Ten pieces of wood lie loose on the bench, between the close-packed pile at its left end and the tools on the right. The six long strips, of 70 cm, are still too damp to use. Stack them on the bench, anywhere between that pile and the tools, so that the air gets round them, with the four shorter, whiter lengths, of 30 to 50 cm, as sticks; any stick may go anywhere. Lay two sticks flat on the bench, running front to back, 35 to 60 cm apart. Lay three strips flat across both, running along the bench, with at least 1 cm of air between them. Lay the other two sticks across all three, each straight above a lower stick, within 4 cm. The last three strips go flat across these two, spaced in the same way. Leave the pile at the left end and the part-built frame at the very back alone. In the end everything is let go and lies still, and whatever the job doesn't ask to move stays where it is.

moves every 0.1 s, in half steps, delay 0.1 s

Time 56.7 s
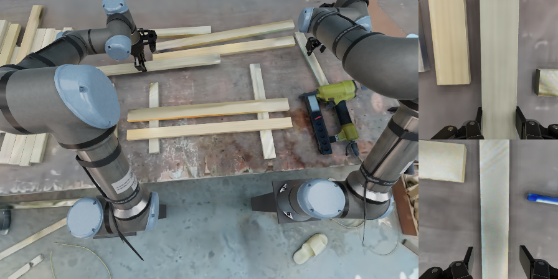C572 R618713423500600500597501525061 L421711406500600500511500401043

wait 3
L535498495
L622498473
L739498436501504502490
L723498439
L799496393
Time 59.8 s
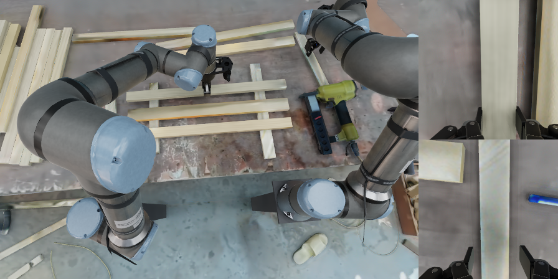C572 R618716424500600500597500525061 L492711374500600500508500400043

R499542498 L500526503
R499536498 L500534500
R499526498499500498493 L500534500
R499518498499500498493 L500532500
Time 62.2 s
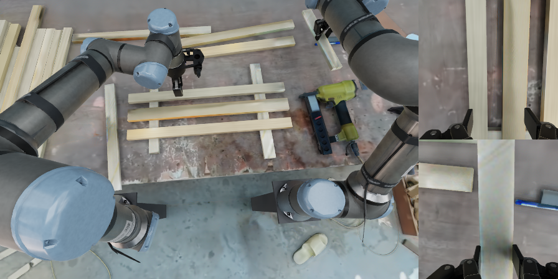C572 R617692427500600499597500525042 L466686363500600500507500400068

R501478502 L487486493
R500486500 L493492495
R500492500 L497496497
hold
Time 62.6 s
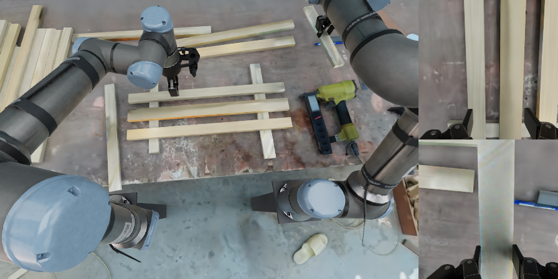C572 R617688427500600500597500525042 L463684362500600500507500400068

hold
R500506500
R500506500
R500506500
R500506500
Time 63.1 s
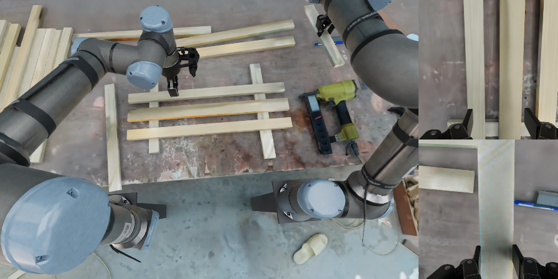C572 R617687427500600500597500525042 L463684361500600500507500400068

R500506500
R500504500
R500504500
hold
hold
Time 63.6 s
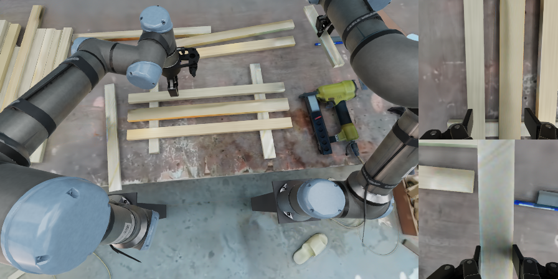C572 R617688427500600500597500525042 L463684361500600500507500400068

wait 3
R489498496
R461502483
R417506464500504500490
R366510439500506500490
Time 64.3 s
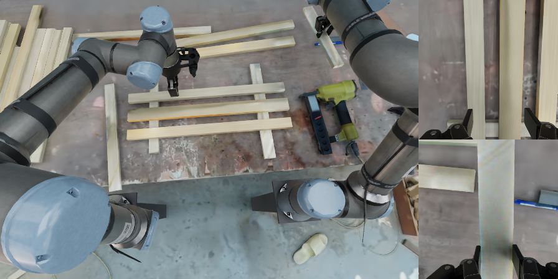C572 R615689426500600499597500525042 L463684361500600500507500400068

R322518407500510500490
R289526372500512500490
R330522391500510500490
R323530363501512502490
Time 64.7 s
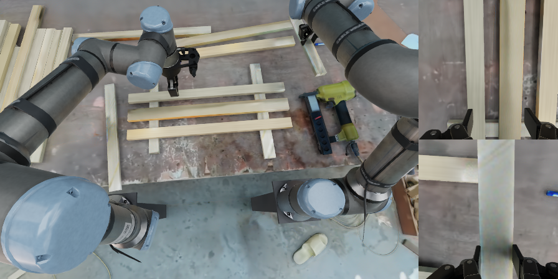C572 R596691417500600499598500521042 L463684361500600500507500400068

R322538336503512500490
R318550302503514500490
R358540337502510499490
R371548321500512500490
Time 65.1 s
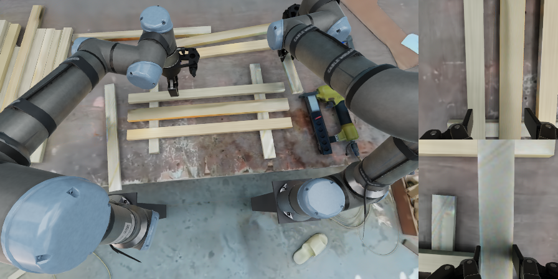C572 R572696395500600500599500515042 L463684361500600500507500400068

R389552314500512500490
R402558304500512500490
R418558309500512500490
R440554333501510502490
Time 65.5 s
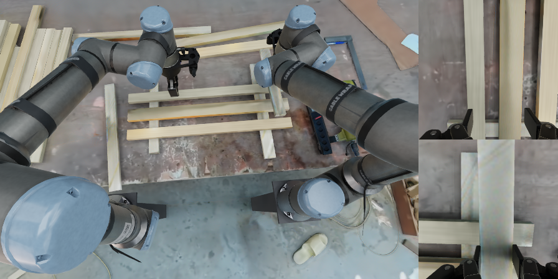C572 R560702376500600499599500511042 L463684361500600500507500400068

R460542373501508502490
R476528416
R487516452
R493508475
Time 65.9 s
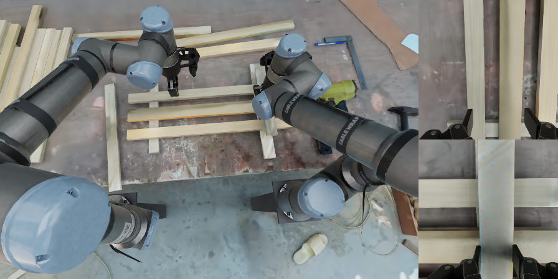C572 R554707359500600499600500508042 L463684361500600500507500400068

R496502488
R499500496
hold
hold
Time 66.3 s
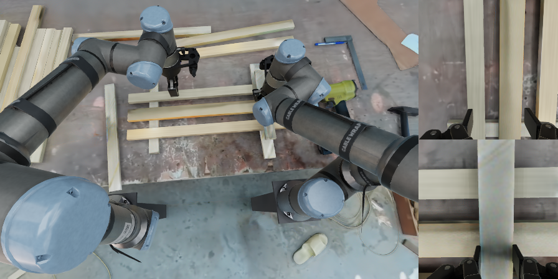C572 R553708357499600500600501507042 L463684361500600500507500400068

R501498504
R501498504
R501498504
hold
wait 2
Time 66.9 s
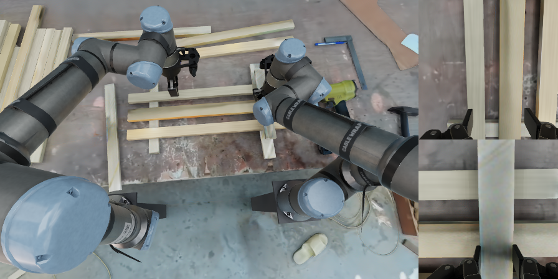C572 R554707357499600500600501507042 L463684361500600500507500400068

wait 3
R496506498
R493510498
R493518498
R493524498
R496526498
R499526498
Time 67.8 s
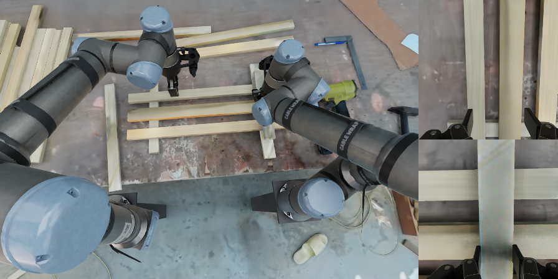C572 R553710357499600500600501507042 L463684361500600500507500400068

R499522498
R499518498
R499512498500500500517
R499508498500500500517
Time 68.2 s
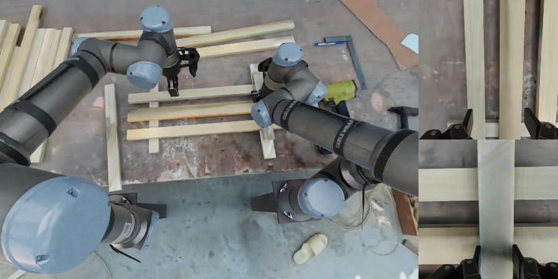C572 R553712357499600500600501507042 L463684361500600500507500400068

R499506498500500500517
R500504500500500500517
R498480501500500500512
R498458501
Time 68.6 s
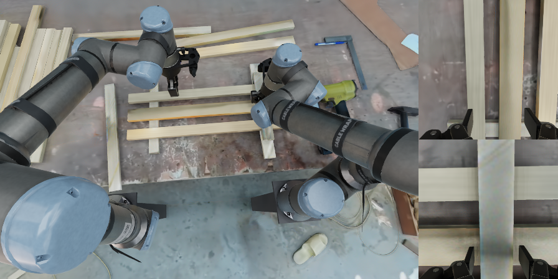C572 R553712357499600500600501507060 L463684361500600500507500400068

R490438523500500500511
R482422548500500500511
R482436545500500500512
R488454536500500500512
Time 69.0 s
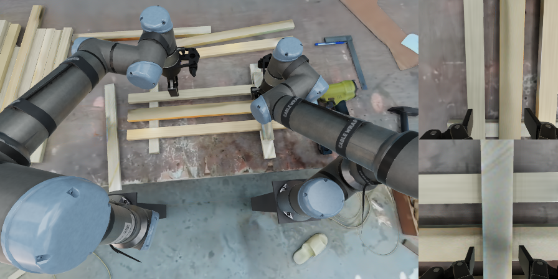C572 R552707360500600500600500507064 L463684361500600500507500400068

R493474523
R497486513
R499492506
R500496503
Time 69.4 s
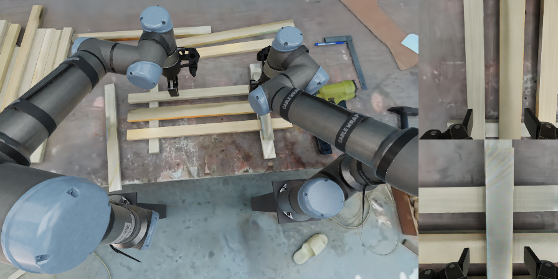C572 R551703363500600500600500507071 L463684361500600500507500400068

hold
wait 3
L486504501500494500500
L449514500500476500500
L392530497500448500500
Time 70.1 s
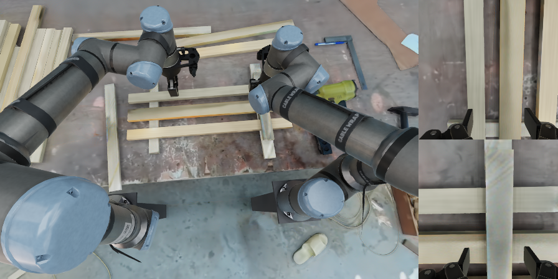C572 R550702363500600499600500507071 L463684361500600500508500400068

L331548487500416500500
L276566470500386500500
L236582443500360500500
L288568447500386500500
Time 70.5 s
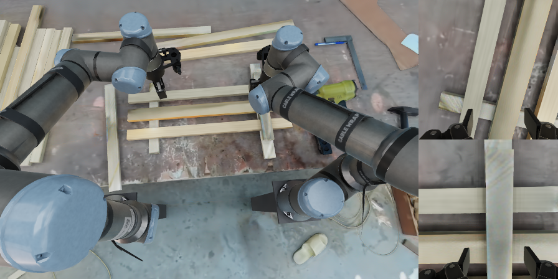C572 R550702363500600500600500507071 L445689361500600500537500407068

L280576421500372500500
L284582397500364500500
L332566412500390500500
L333574391500380500500
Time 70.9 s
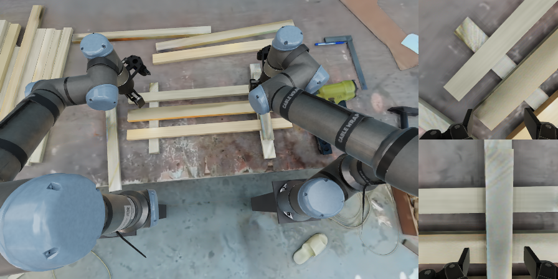C572 R551702363500600500600500507071 L418698352500600500580500440068

L347576380500380500500
L359578370500378500500
L380572376500386500500
L413558398500410500500
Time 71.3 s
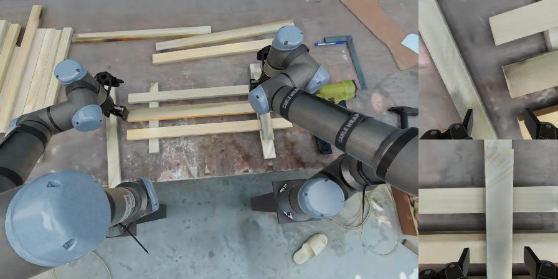C572 R551702363500600500600500507071 L398707339500600500599500485068

L446540430500440500500
L471524457499464498500
L485512478499482498500
L494506489499492498500
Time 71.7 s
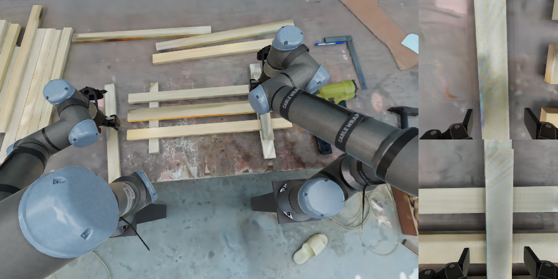C572 R551702363500600500600500507071 L390712329500600500599500516068

L498504494
hold
hold
hold
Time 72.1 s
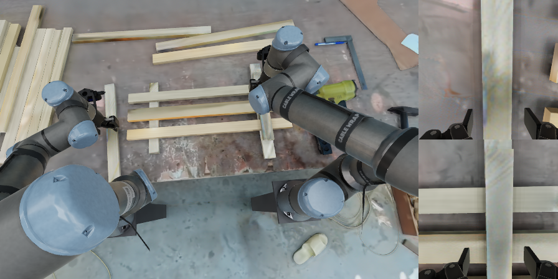C572 R551702363500600500600500507071 L389713328500600500598500518068

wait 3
R498498504500498500500
R493496513500494500500
R486492527500486500500
R478488546500478500500
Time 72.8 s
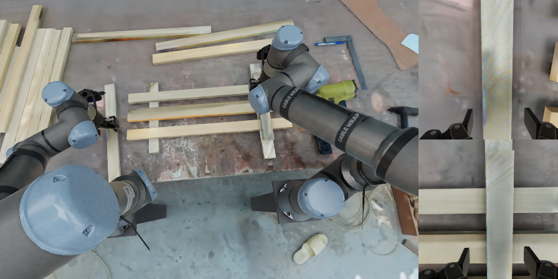C572 R550702364500600500600500508071 L389713328501600499598500518068

R469484566500470500500
R459482587500462500500
R450480604500454500500
R443480620500446500500
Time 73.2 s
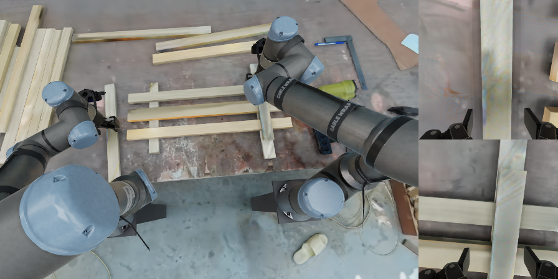C572 R546700371500600500598501519071 L390713328501600499598500517068

R437480635500438500500
R434484648500432500500
R432488658500428500500
R431494666502424499500
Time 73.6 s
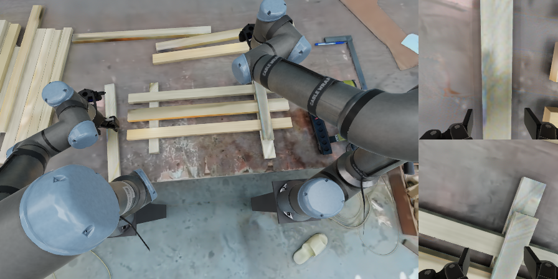C572 R539697386500600500590501543071 L390713328501600499598500517068

R430500672502420499500
R431508673502418499500
R434516674500416500500
R439524673499414498500
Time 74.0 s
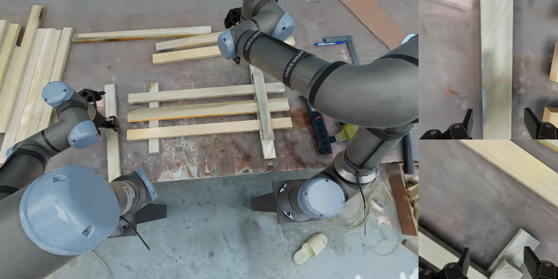C572 R530697406500600500572500570071 L389713328500600499598500517068

R443530669499414498500
R448536662499416498500
R455542654500418500500
R462548644500422500500
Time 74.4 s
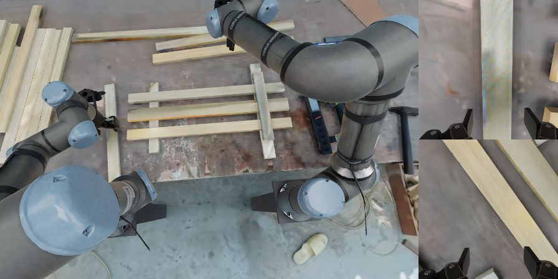C572 R523699427500600500543500590071 L389713328500600499598500517068

R469552633500424500500
R474554621500430500500
R480554609500434500500
R484552595499442498500
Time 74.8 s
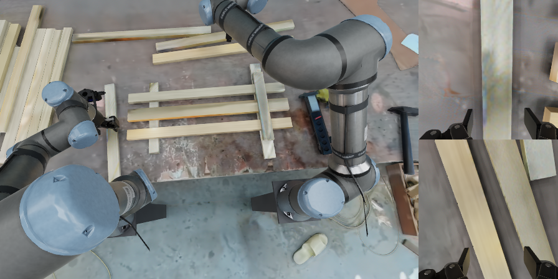C572 R518706445500600500508500600071 L389713328500600499598500517068

R488548581499448498500
R491542566499456498500
R496536552500464500500
R498526535500474500500
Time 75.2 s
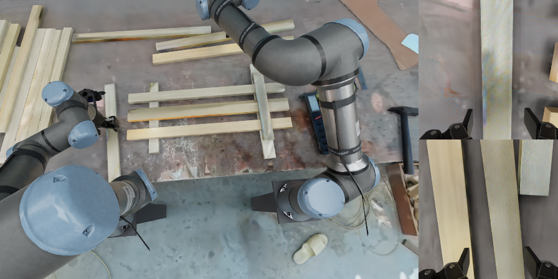C572 R516710453500600500489500599071 L389713328500600499598500517068

R500518523500484500500
R500512513500492500500
R502508506
R503506503
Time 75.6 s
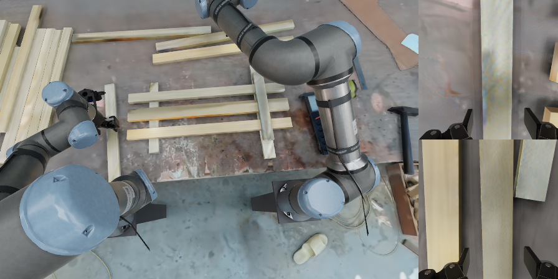C572 R516712457500600500481500598071 L389713328500600499598500517068

R504506502
R504506502
R503504500
hold
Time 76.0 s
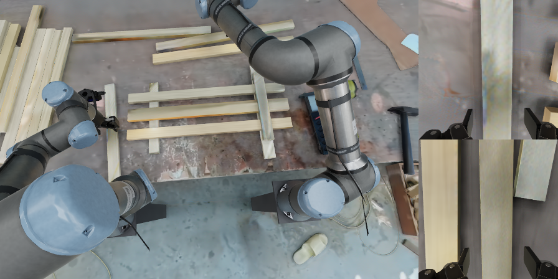C572 R516713457500600500481500598071 L389713328500600499598500517068

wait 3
L501508502
L501516502
L501524502
L501530502
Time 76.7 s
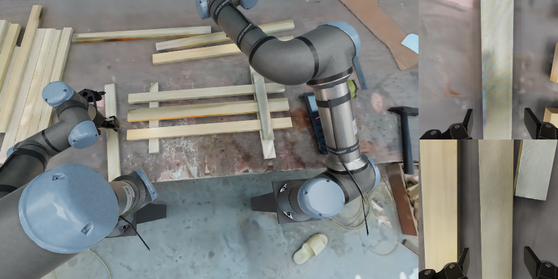C572 R516713457500600500481500598071 L389714328500600499598500518068

L501532502
L501534502
L503534500
L503534500
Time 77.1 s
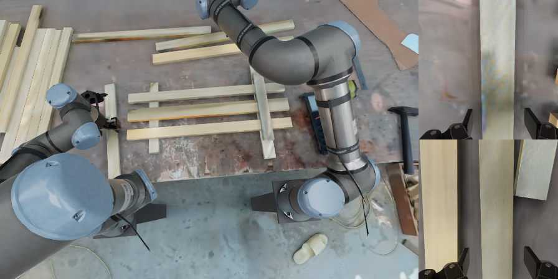C572 R516713457500600500481500598071 L389717328500600499598500518068

L502530499
L502526499
L500518500501500502489
L500512500500500500489
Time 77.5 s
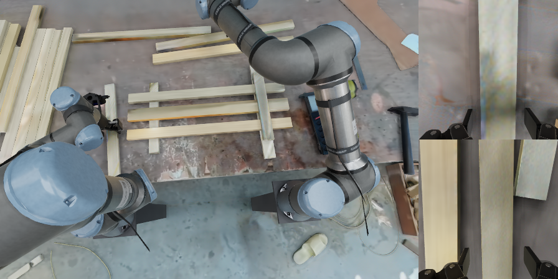C572 R516713457500600500481500598071 L390721328500600499598500518068

L500506500500500500480
L500504500500500500480
L502502499500500500460
L500500500500500500460
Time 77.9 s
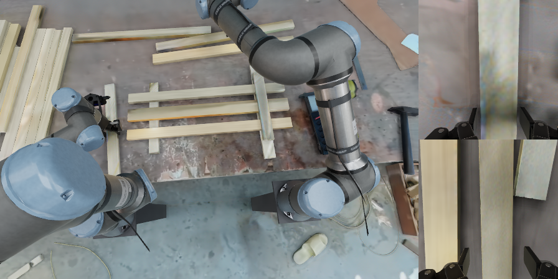C572 R516713457500600500481500598071 L390722328500600499598500518053

L502500499500500500460
L500498500500500500460
L503480497500500500460
L502468499500500500460
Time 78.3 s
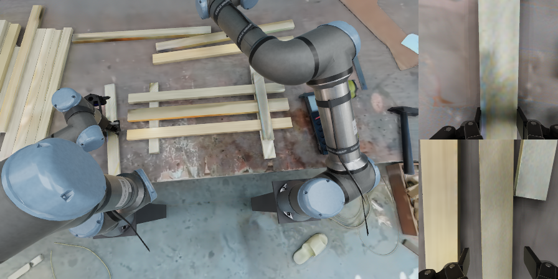C572 R516713457500600500481500598071 L390722328500600499598500518046

L509426505501500502460
L518390509
L527360514
L534342516
